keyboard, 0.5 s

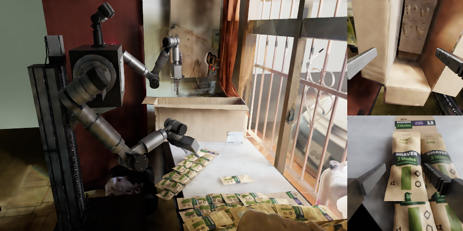R 97 668 1222, 38 77 50, 80 0 -60, 58. L 17 405 1569, 1 100 -1, 13 -1 -99, 92. Camera 717, 0 34 94, 100 0 0

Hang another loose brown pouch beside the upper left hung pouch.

R> d42 f4 w58 i1 q4 x58
